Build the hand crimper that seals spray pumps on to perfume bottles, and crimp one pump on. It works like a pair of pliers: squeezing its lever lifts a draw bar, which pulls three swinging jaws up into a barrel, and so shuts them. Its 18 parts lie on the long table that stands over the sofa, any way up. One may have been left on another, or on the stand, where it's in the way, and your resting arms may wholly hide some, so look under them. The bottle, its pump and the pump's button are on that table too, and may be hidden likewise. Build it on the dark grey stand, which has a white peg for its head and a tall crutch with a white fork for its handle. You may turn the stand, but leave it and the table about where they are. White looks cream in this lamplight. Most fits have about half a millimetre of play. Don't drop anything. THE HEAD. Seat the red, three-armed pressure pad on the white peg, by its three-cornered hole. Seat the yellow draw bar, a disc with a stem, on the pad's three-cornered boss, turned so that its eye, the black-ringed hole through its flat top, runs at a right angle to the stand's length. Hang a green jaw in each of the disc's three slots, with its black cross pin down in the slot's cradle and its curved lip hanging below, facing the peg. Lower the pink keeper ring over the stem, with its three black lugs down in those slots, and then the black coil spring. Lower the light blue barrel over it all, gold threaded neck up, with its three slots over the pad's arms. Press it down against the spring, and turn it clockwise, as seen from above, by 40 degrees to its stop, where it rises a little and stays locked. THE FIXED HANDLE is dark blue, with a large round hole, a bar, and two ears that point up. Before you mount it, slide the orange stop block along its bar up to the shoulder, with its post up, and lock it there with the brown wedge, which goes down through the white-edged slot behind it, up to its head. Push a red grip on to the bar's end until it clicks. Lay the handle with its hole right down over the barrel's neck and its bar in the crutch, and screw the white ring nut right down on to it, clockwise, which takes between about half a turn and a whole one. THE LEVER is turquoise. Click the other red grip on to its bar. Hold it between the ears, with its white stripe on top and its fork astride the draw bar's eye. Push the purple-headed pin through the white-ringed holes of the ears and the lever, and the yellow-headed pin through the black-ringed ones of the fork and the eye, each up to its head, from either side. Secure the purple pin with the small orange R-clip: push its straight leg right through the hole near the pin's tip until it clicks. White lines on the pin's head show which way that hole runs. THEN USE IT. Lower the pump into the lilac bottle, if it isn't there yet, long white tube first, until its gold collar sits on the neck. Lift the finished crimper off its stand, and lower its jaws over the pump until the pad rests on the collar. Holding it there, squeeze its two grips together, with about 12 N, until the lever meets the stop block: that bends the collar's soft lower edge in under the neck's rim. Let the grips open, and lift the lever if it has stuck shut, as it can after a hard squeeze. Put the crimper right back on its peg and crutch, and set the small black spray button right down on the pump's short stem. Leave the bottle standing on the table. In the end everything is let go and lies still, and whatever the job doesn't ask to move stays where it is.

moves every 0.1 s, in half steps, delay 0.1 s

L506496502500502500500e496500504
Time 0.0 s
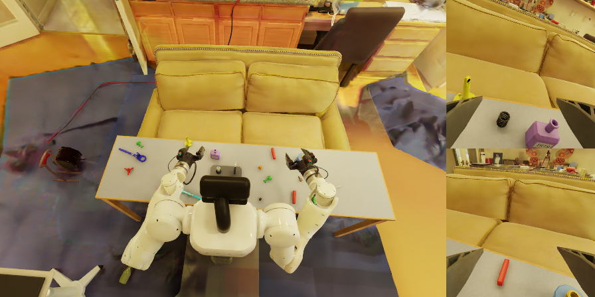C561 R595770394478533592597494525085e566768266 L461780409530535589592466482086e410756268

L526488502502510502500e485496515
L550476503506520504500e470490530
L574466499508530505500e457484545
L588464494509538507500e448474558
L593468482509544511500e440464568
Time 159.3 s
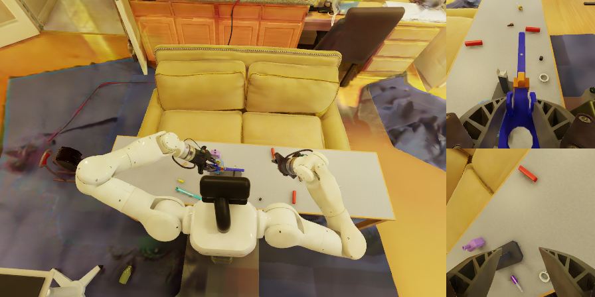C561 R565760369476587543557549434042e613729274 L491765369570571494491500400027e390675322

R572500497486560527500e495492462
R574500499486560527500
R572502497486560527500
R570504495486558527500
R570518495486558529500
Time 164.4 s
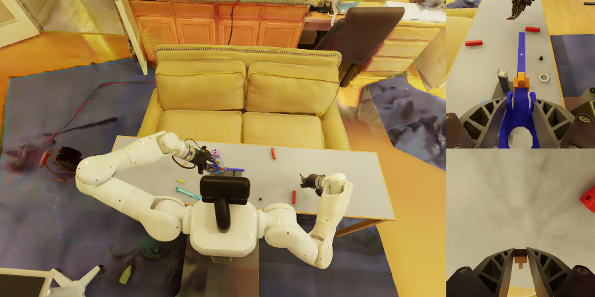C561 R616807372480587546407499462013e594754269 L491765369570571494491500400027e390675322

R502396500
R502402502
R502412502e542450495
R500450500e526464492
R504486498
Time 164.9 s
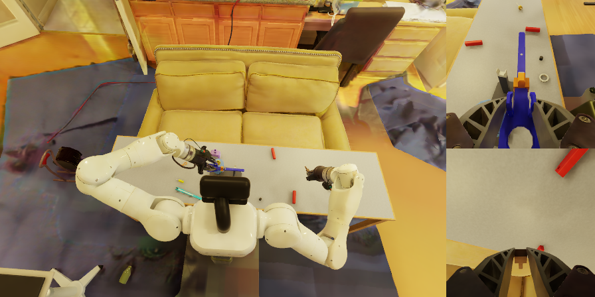C561 R616784373480587546408499462013e602745268 L491765369570571494491500400027e390675322

hold
hold
R506500502500500496490e502498500
R522500505499500488490e504494500
R547498507500500476490e508488501
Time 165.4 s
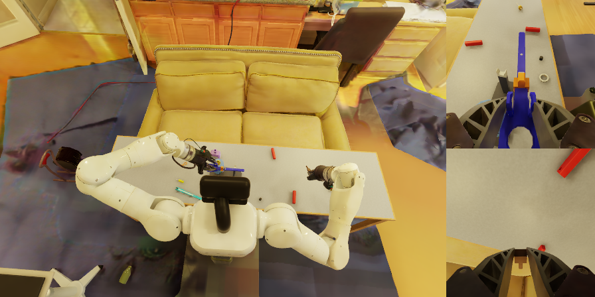C561 R618783373483587546407502462013e604743268 L491765369570571494491500400027e390675322

R571494511502500466490e512482499
R591484516501498456490e516476503
R606466521502496444490e520472505
R614446530504494436490e522466505
R615420542505490429490e525462508
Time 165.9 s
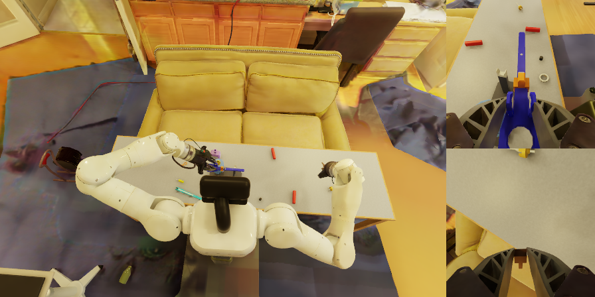C561 R641778377518586548416539462013e607738268 L491765369570571494491500400027e390675322

R610390555507486423490e525458510
R593362570511480417490e525454512
R564336586512474413490e525450514
R523318599512468411490e523448518
R475304612514462409490e524446522
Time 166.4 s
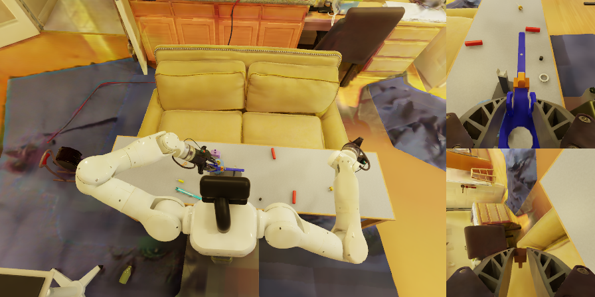C561 R666741395563547562475588459013e614726272 L491765369570571494491500400027e390675322

R420304618516454411490e520444525
R364318619514446413490e518444527
R311342611514440413490e516444531
R264376596512434415490e512444535
R230422574509430421490e509446540
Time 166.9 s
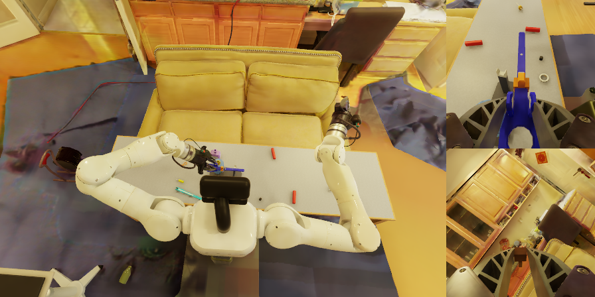C561 R633692425538486592564575485013e619712279 L491765369570571494491500400027e390675322

R206464546507426425490e507446542
R200512512503424428490e503450544
R206552475498424434490e499454544
R228586442494424438490e497454544
R256612414492426442490e493458543
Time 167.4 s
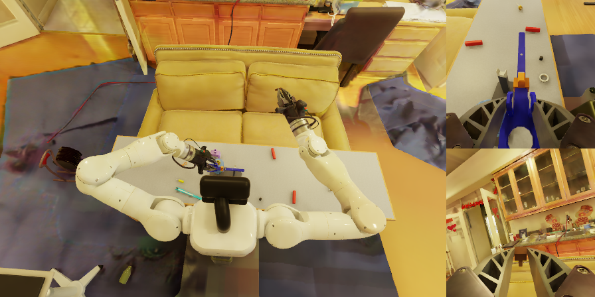C561 R556691429457483589587519546013e619699290 L491765369570571494491500400027e390675322

R294630391488430447490e491464543
R329638375487432451490e491468541
R369634368485438457490e489472541
R403628368483444461490e488474537
R431616372484450465490e488478535
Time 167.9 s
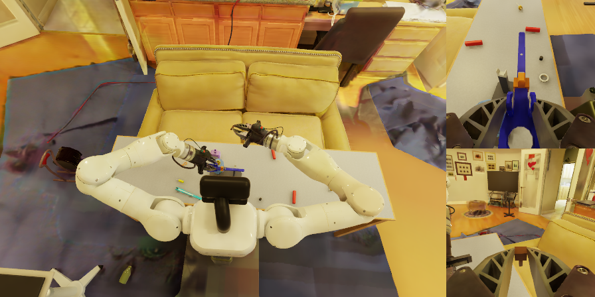C561 R509725398414522545545494589013e617690300 L491765369570571494491500400027e390675322

R456600385484456469490e488482531
R475582399486464475490e490486525
R487562421491472481490e491490519
R494546442491480485490e493492515
R498526466495488492490e497496510
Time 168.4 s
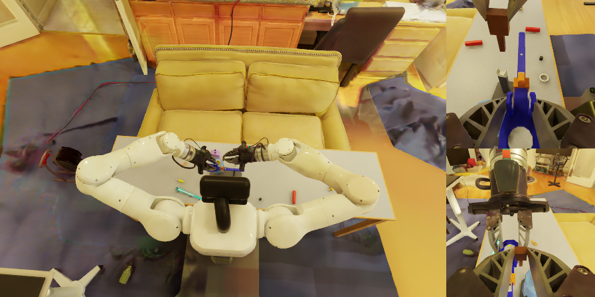C561 R500747372412547511512499599013e615686307 L491765369570571494491500400027e390675322

R499508488e498498502
R500504496
hold
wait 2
R500514500
R500526500
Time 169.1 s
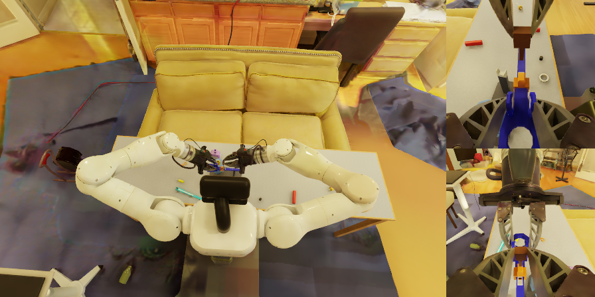C561 R500750369413549507507499600013e614685308 L491765369570571494491500400027e390675322

R500528502
R500516502
R502512502
R502514504
R502516504
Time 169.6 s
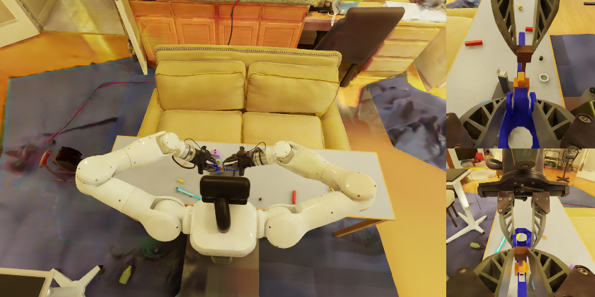C561 R500754368413549507507499600013e614686310 L491765369570571494491500400027e390675322

R502516502
R502516502
R502518502
R504516504 L502496500
R504512502 L504494500
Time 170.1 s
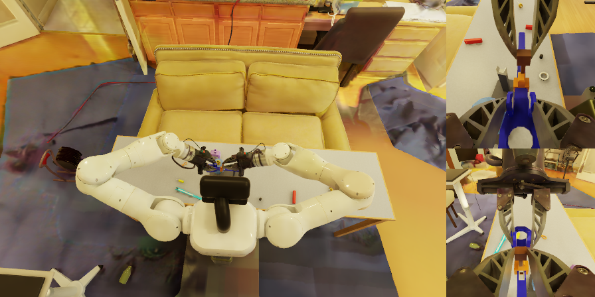C561 R499756368412548507507499600013e614686311 L490766369570571494492499400027e390675322

R506512502 L504494500
R506512502 L504494500
R506510502 L504496500
R506510502 L502496500
R506510502 L502496500
R506510502
R506510502
R504510502
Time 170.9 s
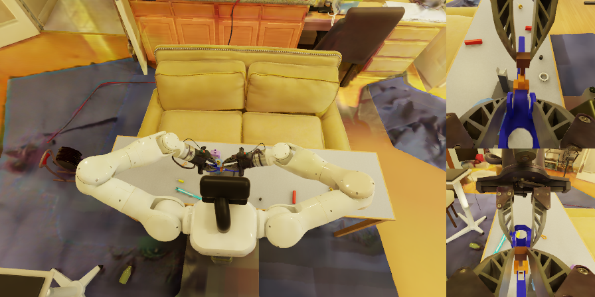C561 R499757369412548507507499600013e614687311 L490765369570571494491500400027e390675322

R504510502
R508516501498502498490
R510520501498504502490
R510522501
R512526501496504500490
R510526501
R510526501
